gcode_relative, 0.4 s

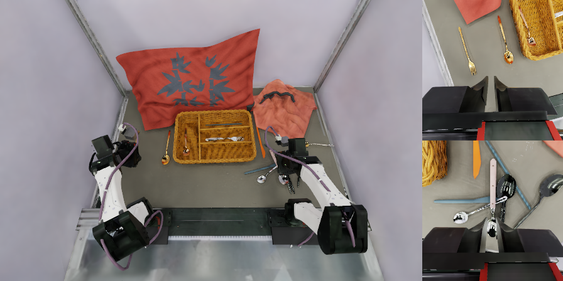R 206 -287 48, 44 11 -89, 22 -98 -1, 20. L 236 355 137, 68 -19 -71, -26 -97 1, 15. Camera -165 -2 963, 50 4 -86, 0 -100 -4

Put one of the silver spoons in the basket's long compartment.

T1 G91 G1 X-0.2 Y-0.4 Z-10.4 A0.0 B0.3 C0.1 S20.4
T2 G91 G1 X0.0 Y0.0 Z0.0 A0.0 B0.0 C0.0 S15.1
